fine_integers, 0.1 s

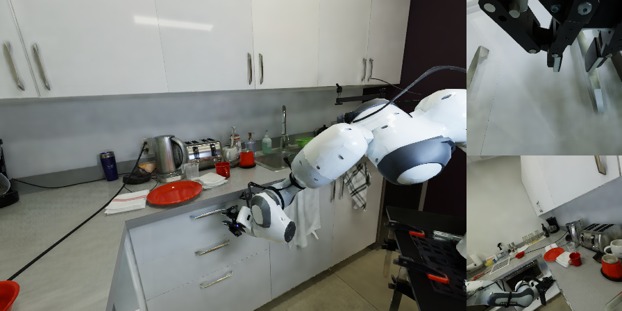R 821 83 -99, 94 -25 -23, 19 -19 96, 33. Camera 371 700 380, 51 -83 -24, -86 -50 -8
82068,8293,-9888,15996,10724,10077,3291

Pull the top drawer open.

82761,9042,-7604,15806,11217,9924,3347
